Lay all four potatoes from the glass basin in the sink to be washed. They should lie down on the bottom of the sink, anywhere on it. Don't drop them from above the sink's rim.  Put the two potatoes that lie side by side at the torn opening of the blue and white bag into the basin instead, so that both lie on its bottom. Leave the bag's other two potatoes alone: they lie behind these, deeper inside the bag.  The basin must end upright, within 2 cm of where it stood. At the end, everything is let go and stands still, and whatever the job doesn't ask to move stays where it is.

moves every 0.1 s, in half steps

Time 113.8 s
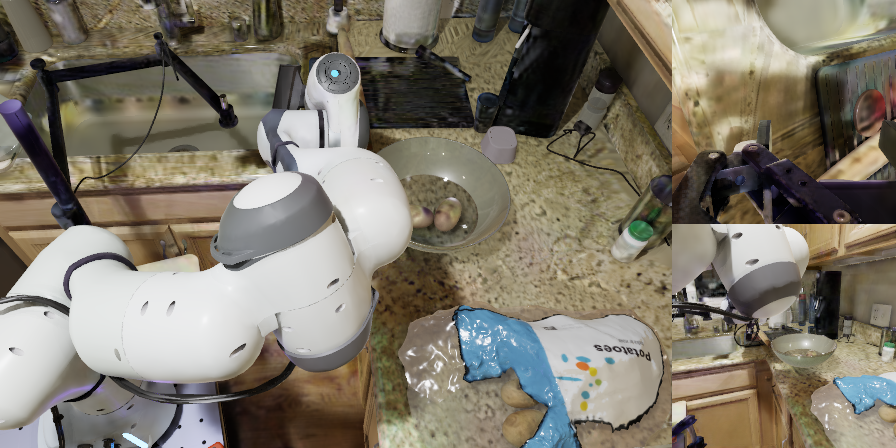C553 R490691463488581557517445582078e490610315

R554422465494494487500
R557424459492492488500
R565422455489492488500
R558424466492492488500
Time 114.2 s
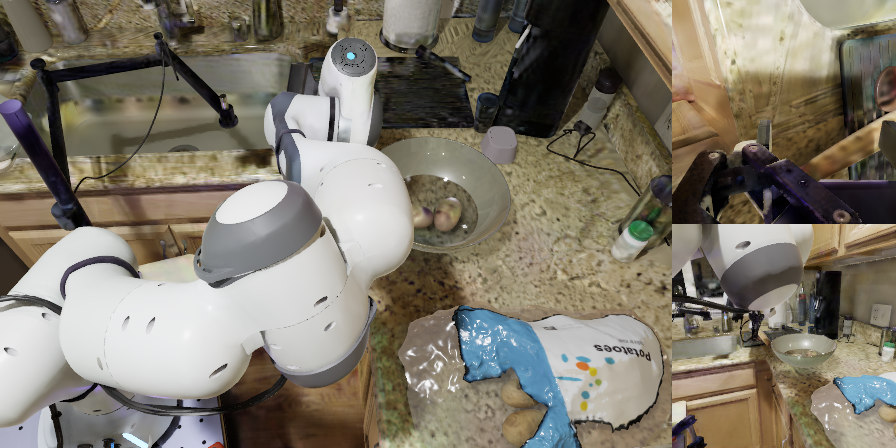C553 R497688454489587548514453587078e488606309

R564424467492492488500
R570424467492492488500
R579424462489492488500
R574426474494494487500
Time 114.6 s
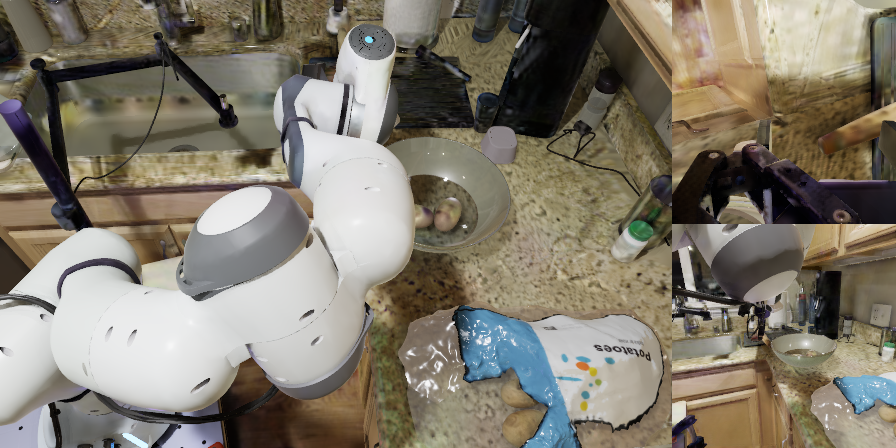C553 R503685444489592538511463592078e487603305

R577430472494494487500
R581434468491492487500e491486487
R587436459491492487500e492488488
R578436473495494488500
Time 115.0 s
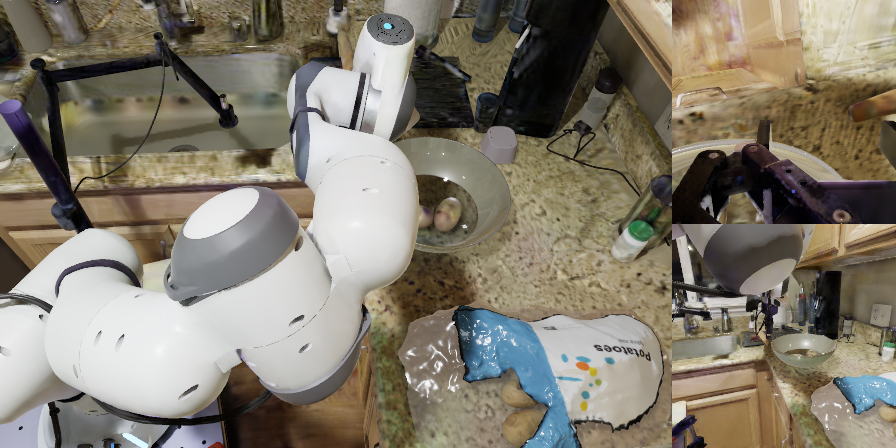C553 R511683435491596528508472596078e485600303

R579444472495494488500
R581452465492492488500
R587458459489492488500
R578458470492494488500
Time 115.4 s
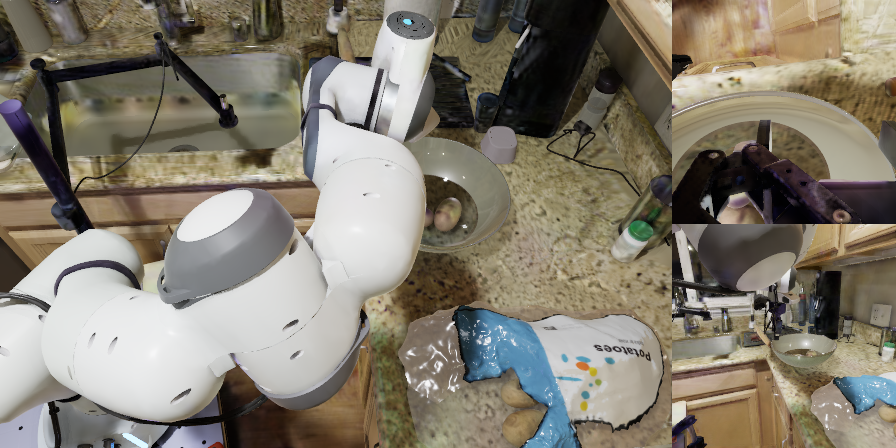C553 R519684426493598519505481598078e484599302

R581468470492494488500
R581480468491492487500
R584486462489492488500
R578484473492492488500
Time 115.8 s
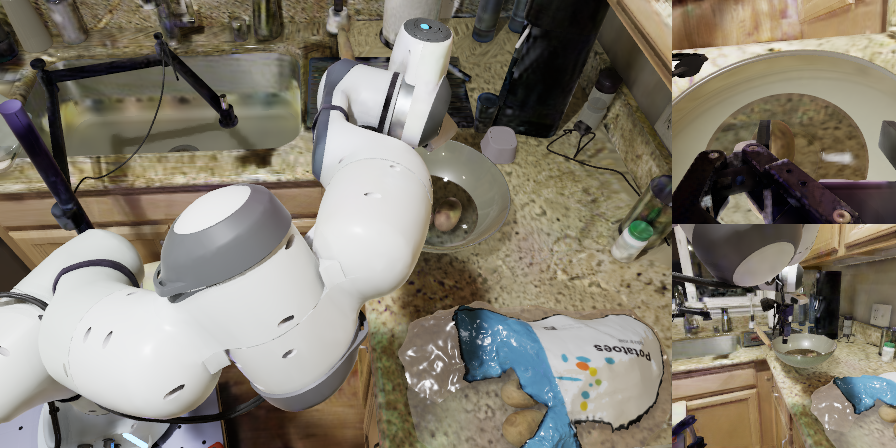C553 R526687417494599510503490599078e484599302

R575482481494492487500
R569480490495492488500
R565480495496492487500
R562478501496492487500
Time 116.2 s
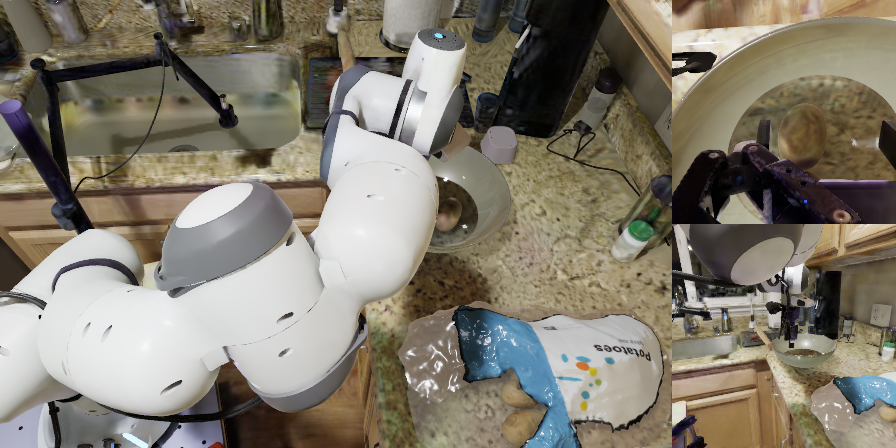C553 R531690411493600504502496600078e484598302

R559476506498494486500
R558474510498494486500e506506516
R556474511501494486500e506508513
R556474514501492486500
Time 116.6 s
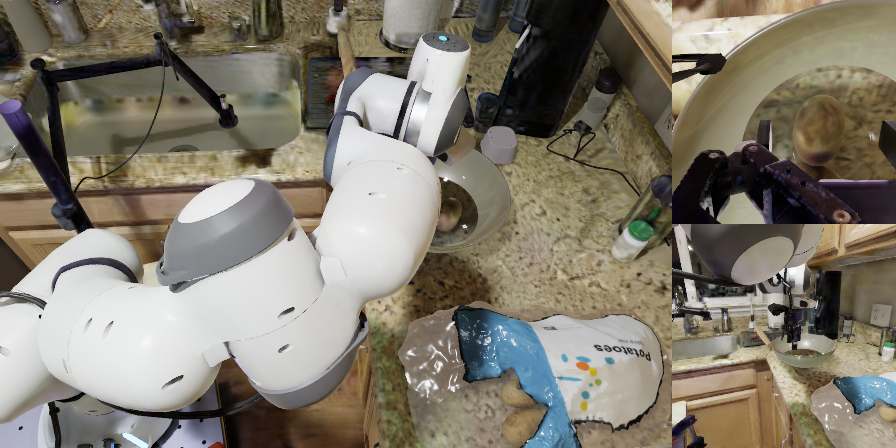C553 R533691408494600500501500600078e484598303

R554476516502492487500
R554476516502492487500
R551474521505494488500
R547472525505494488500
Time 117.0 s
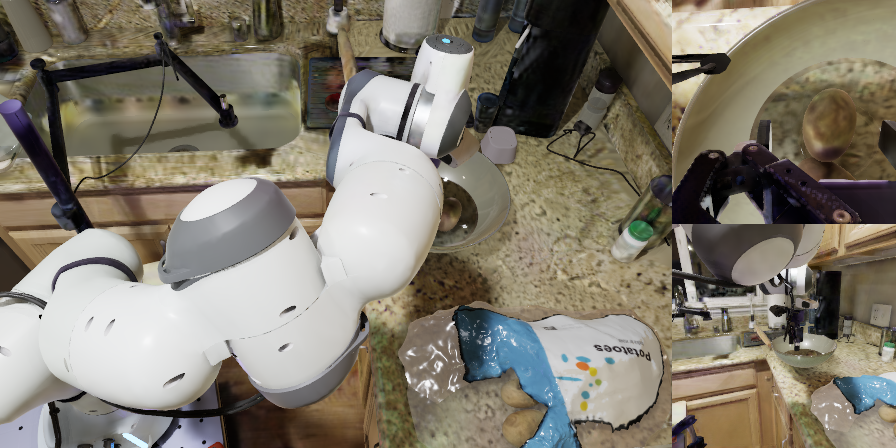C553 R535692406495600497501503600078e484599303

R544470528506494489500
R542470529506494489500
R542470529506494489500
R542470529506494489500
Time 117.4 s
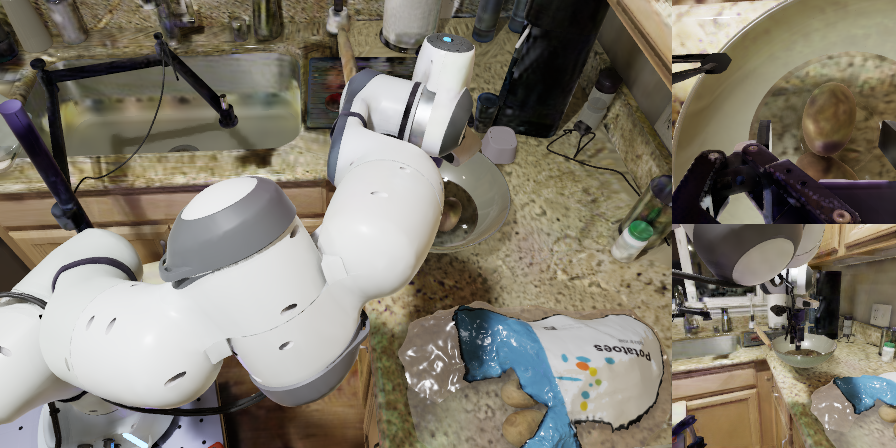C553 R536692406496600497500503600078e484599304

R534474526508494490500
R522480521506496495500
R509490513
R501498507
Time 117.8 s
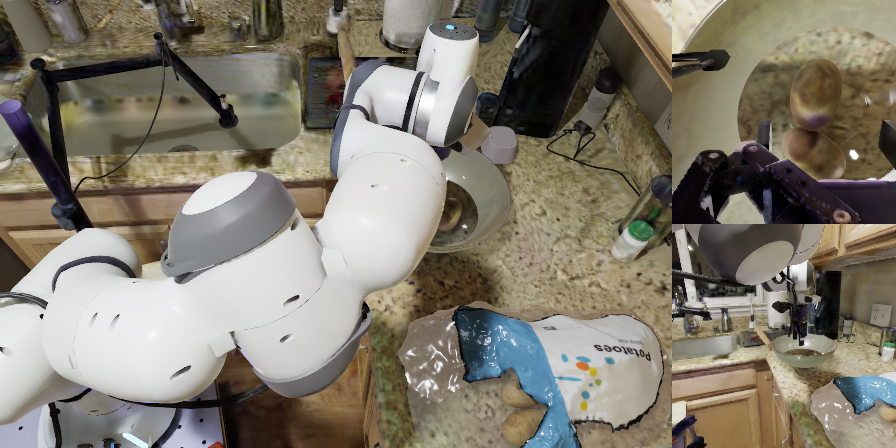C553 R540688409500600499498501600078e485599305

R497502503
R496504501
R496504501
R497502500
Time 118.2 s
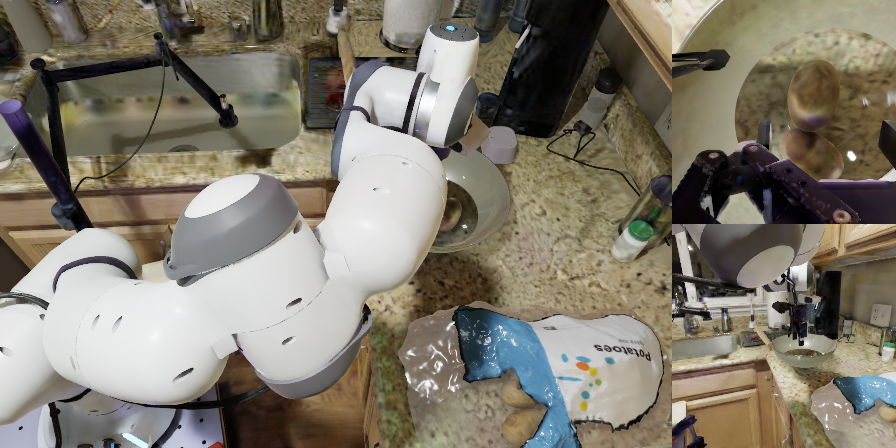C553 R540689409500600500497500600078e485599305

hold
hold
hold
hold
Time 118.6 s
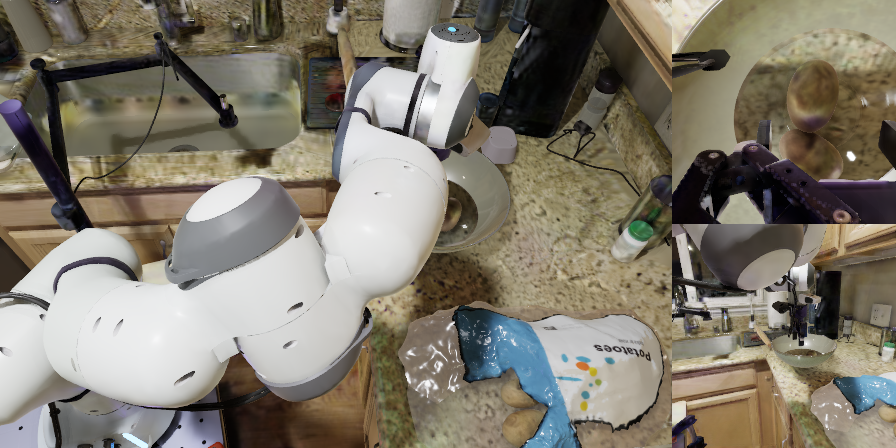C553 R540689409499600500498500600078e485600305

hold
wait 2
R496532504499504499494
R494558508499508499494
R492578512500512500500
